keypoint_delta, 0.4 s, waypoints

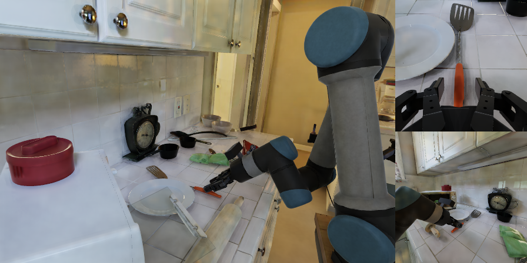R 72 430 742, -69 65 33, 43 0 90, 47. Camera 469, 2 31 95, 100 -6 0

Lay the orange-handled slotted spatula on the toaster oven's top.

R494512502500499501501499501
